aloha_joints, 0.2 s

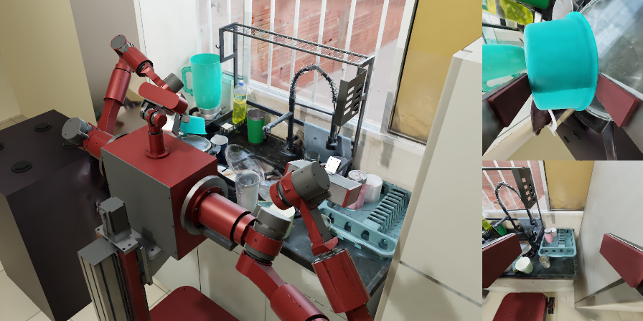R joints 142 33 -49 -121 128 90 47, 182 -487 491, 93 2 -37, 2 -100 -1, 92. L joints -40 69 10 -127 90 -100 145, 386 329 256, 60 32 -74, -67 -30 -68, 73. Camera -634 -850 1125, 63 53 -56, 64 -76 0
[-0.703, 1.206, 0.172, -2.217, 1.566, -1.740, 2.531, 0.79, 2.477, 0.568, -0.861, -2.109, 2.233, 1.564, 0.828, 1.00]

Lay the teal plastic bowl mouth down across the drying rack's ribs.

[-0.741, 1.269, 0.167, -2.187, 1.599, -1.687, 2.531, 0.71, 2.477, 0.568, -0.861, -2.109, 2.233, 1.564, 0.828, 0.99]
